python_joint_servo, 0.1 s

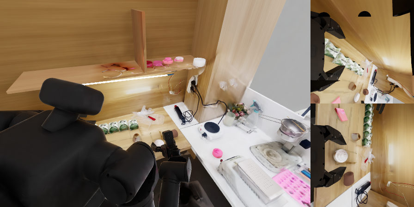R joints 17 -21 -2 -125 -2 35 43, 440 -140 42, 60 63 -50, 72 -69 0, 92. L joints 29 16 37 -150 14 64 -38, 372 333 117, 77 -24 -59, -27 -96 3, 108. Camera -157 -373 799, 74 33 -58, 41 -91 0
right.servo_j([0.303, -0.360, -0.027, -2.184, -0.043, 0.614, 0.743])
right.gripper.move(0.092)
left.servo_j([0.506, 0.276, 0.640, -2.609, 0.248, 1.115, -0.656])
left.gripper.move(0.108)

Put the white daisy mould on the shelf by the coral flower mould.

right.servo_j([0.292, -0.383, -0.003, -2.164, -0.072, 0.603, 0.706])
